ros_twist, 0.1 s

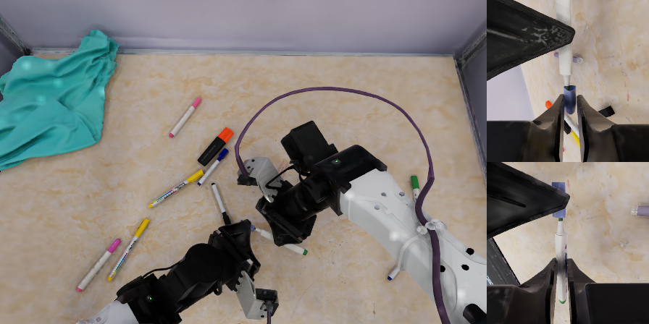R 267 -79 86, -19 53 -83, 81 -39 -43, 12. L 278 -18 79, 48 -70 -52, -54 23 -81, 11. Camera 163 -17 747, 36 1 -93, 1 -100 -1

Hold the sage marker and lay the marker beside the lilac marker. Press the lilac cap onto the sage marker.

right_twist: {linear: {x: 0.000, y: 0.000, z: 0.000}, angular: {x: 0.00, y: 0.00, z: 0.00}}
right_gripper: {position: 0.000}
left_twist: {linear: {x: 0.000, y: 0.000, z: 0.000}, angular: {x: 0.00, y: 0.00, z: 0.00}}
left_gripper: {position: 0.000}
